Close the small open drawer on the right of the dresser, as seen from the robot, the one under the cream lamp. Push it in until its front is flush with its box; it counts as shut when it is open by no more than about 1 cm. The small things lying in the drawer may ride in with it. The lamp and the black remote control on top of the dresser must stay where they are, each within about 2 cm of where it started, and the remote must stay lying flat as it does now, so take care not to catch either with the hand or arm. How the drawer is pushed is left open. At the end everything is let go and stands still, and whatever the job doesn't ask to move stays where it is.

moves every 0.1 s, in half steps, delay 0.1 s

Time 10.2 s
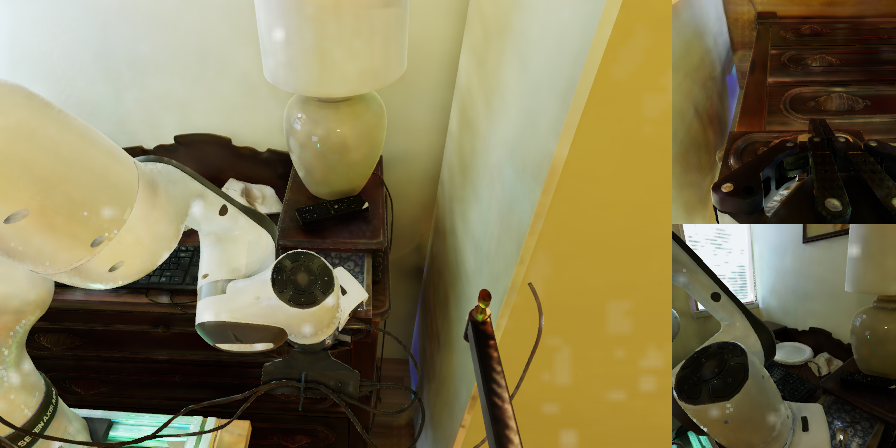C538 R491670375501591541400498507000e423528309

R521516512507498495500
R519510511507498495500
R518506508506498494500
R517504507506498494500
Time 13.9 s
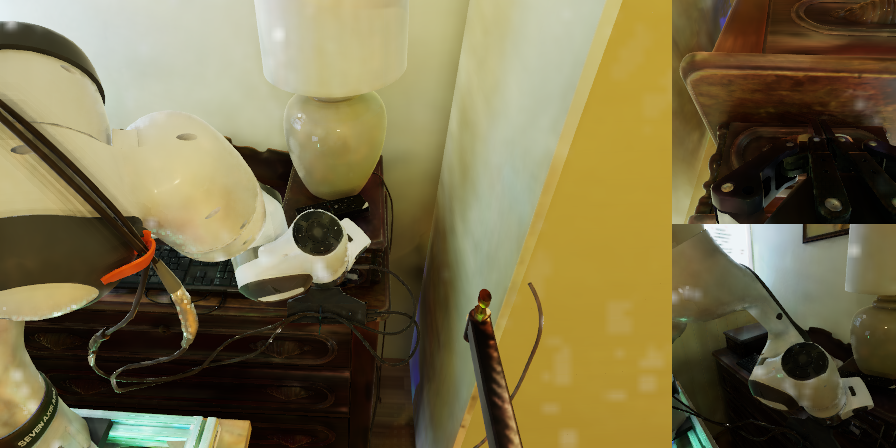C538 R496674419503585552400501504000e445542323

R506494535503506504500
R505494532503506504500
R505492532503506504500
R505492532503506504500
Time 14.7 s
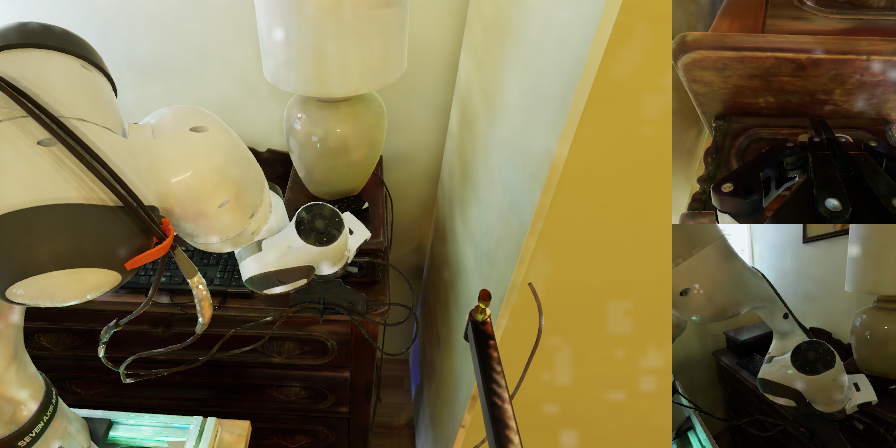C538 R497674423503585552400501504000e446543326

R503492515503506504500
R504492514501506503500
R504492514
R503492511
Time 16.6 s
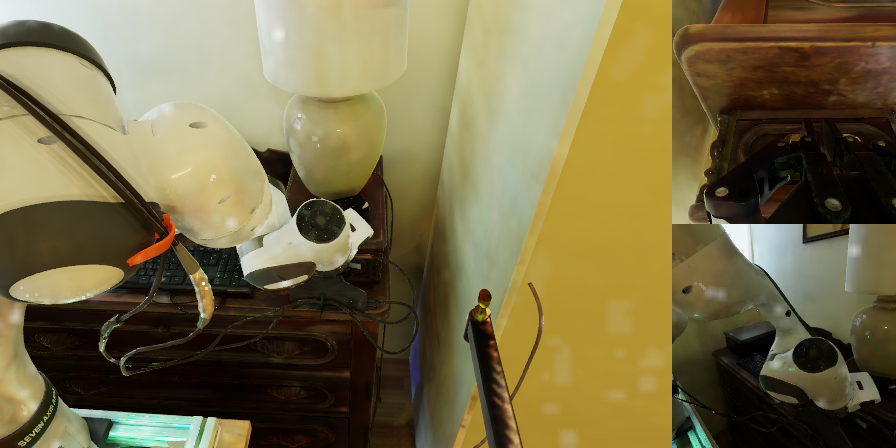C538 R499671423505584554400501509020e444541323

R474424387496494503538
R467398399494492503540
R462384412492492502540
R459424434489492503538
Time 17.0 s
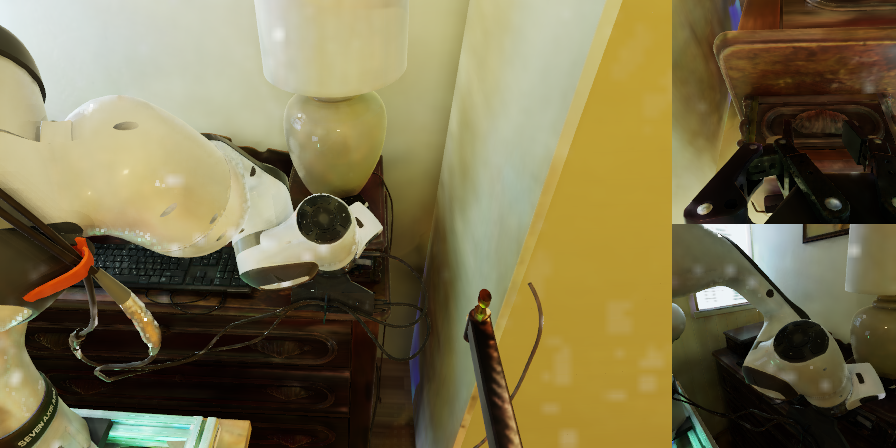C538 R501655414506582557400501509055e436536314

R456470448488492505529
R456510459488494505520
R459522468492496507511
R465522469493496508500
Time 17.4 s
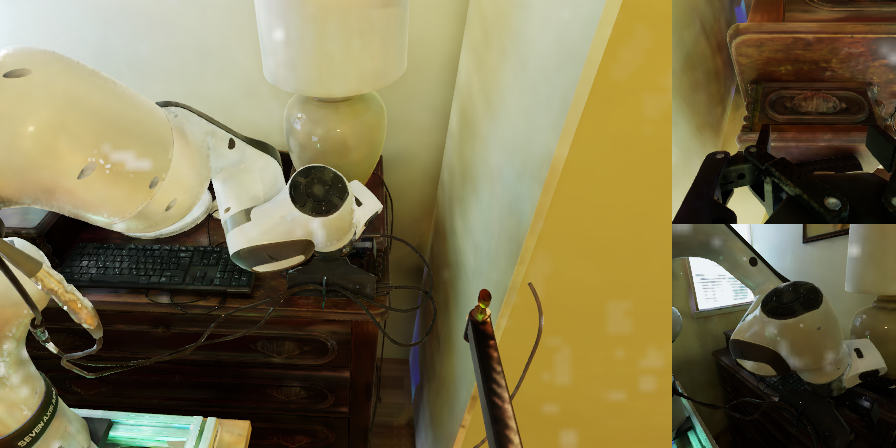C538 R499649411506583555400502507084e427530311

R469520469494496506500
R476516473494498506500
R484510480
R491504491
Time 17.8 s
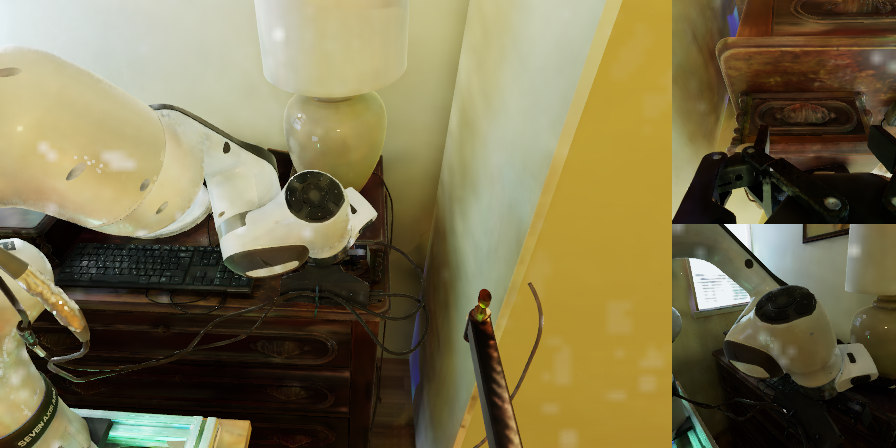C538 R496651408503585553400499508084e426530311

hold
hold
hold
hold
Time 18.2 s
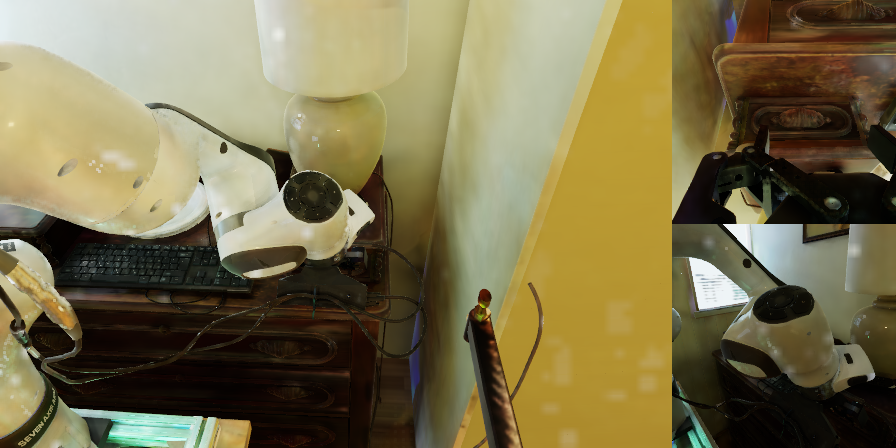C538 R496651407503585552400500507084e425529311

hold
hold
hold
hold
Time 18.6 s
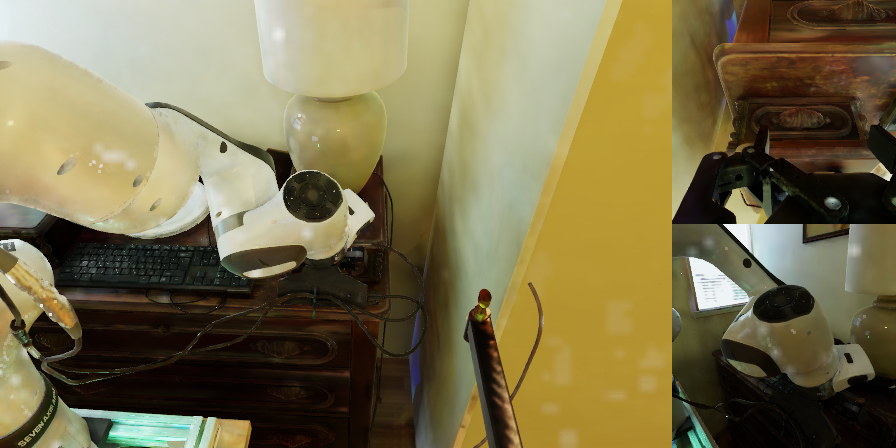C538 R496651407503585552400500506084e425529311

hold
hold
hold
hold
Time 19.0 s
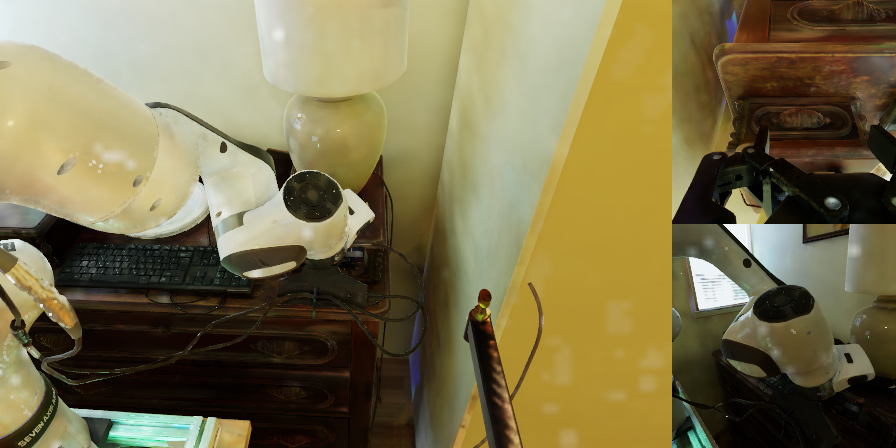C538 R496651407503585552400500506084e425529311

hold
hold
hold
hold
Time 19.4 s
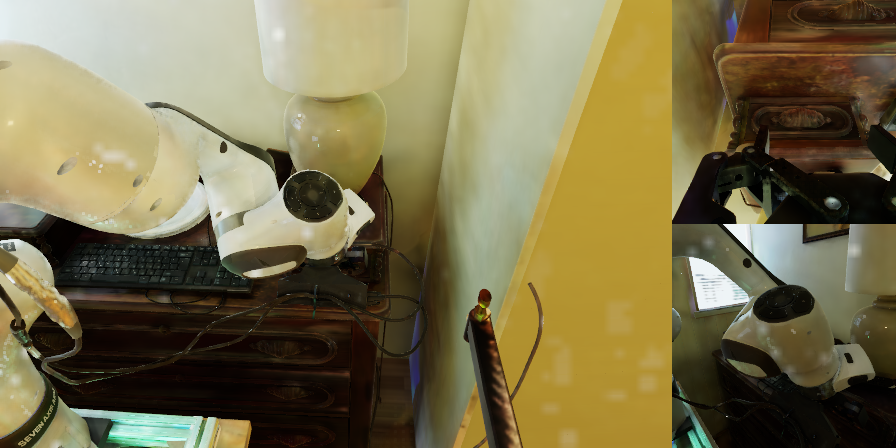C538 R496651407503585552400500507084e425529311

done
